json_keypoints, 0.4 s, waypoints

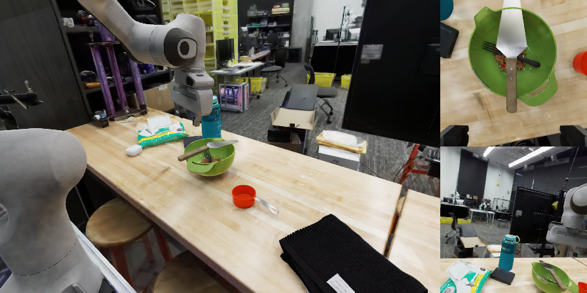R 458 31 232, -11 5 -99, -29 -96 -2, 77. Camera -32 -474 488, 70 55 -46, 60 -80 -4
{"arm": {"points": [471.0, 24.2, 350.6, 471.6, 77.1, 232.4, 443.4, -15.7, 230.6]}}

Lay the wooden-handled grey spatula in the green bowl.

{"arm": {"points": [462.2, 27.0, 351.2, 464.1, 77.0, 231.7, 434.9, -16.5, 232.2]}}
